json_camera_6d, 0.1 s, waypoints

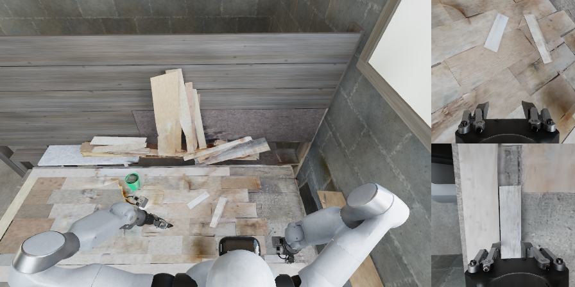R 346 571 1114, 6 67 74, -1 -74 67, 35. L -247 414 1160, 50 42 76, 77 18 -61, 59. Camera 1228, 0 -67 -74
{"right": {"position": [0.346, 0.571, 1.114], "rotation": [-0.998, 0.047, 0.040, -0.007, -0.739, 0.674], "gripper": 0.035}, "left": {"position": [-0.247, 0.414, 1.160], "rotation": [0.390, -0.891, 0.230, 0.771, 0.180, -0.611], "gripper": 0.059}}

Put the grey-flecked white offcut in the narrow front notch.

{"right": {"position": [0.321, 0.571, 1.114], "rotation": [-0.998, 0.045, 0.036, -0.009, -0.735, 0.678], "gripper": 0.028}, "left": {"position": [-0.247, 0.415, 1.160], "rotation": [0.390, -0.892, 0.230, 0.771, 0.180, -0.610], "gripper": 0.060}}
